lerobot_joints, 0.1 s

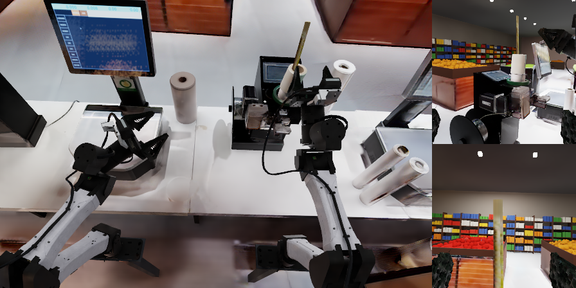R joints 5 66 65 32 0 -2, 373 -281 581, 87 6 50, 6 -100 3, 74. L joints -16 51 39 34 36 -14, 262 131 454, 55 -78 30, -82 -58 1, 94. Camera -153 -41 1000, 55 0 -83, 5 -100 3
{"right_j1.pos": 4.8, "right_j2.pos": 66.5, "right_j3.pos": 65.0, "right_j4.pos": 31.6, "right_j5.pos": 0.0, "right_j6.pos": -1.9, "right_grip.pos": 79, "left_j1.pos": -15.8, "left_j2.pos": 51.3, "left_j3.pos": 38.8, "left_j4.pos": 34.4, "left_j5.pos": 36.5, "left_j6.pos": -13.6, "left_grip.pos": 100}

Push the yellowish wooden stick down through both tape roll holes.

{"done": true}
